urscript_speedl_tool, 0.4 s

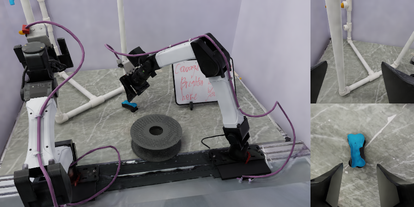R -99 679 960, -50 78 37, 61 1 80, 58. L -355 399 790, -26 -8 96, 96 -9 25, 96. Camera 752, 0 60 80, 100 0 0

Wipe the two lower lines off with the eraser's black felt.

speedl(in_tool([0.000, 0.001, 0.000, 0.00, 0.00, 0.00]), a=5) # right
rq_move(100) # right
speedl(in_tool([0.000, 0.000, 0.000, 0.00, 0.00, 0.00]), a=5) # left
rq_move(2) # left
